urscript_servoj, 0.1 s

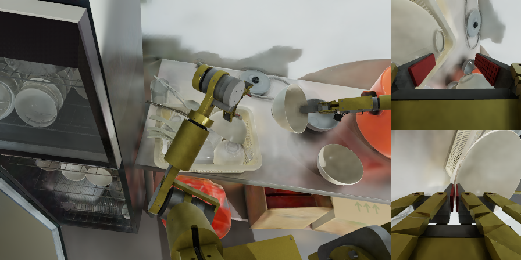R joints -74 90 -111 113 41 -78 24, 540 -120 212, 38 77 -51, -33 63 71, 3. L joints -125 -92 123 -98 -34 88 -87, 583 108 220, 32 -57 -75, 53 -55 64, 73. Camera 38 465 939, 53 -20 -82, -20 -97 10
servoj([-1.2980, 1.5644, -1.9321, 1.9708, 0.7229, -1.3552, 0.4133]) # right
rq_move(246) # right
servoj([-2.1879, -1.6040, 2.1536, -1.7054, -0.5884, 1.5280, -1.5126]) # left
rq_move(31) # left

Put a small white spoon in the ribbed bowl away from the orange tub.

servoj([-1.1687, 1.5414, -2.0086, 1.9329, 0.6744, -1.5612, 0.5907]) # right
rq_move(255) # right
servoj([-2.2708, -1.5048, 2.2341, -1.7230, -0.6295, 1.6712, -1.3592]) # left
rq_move(26) # left
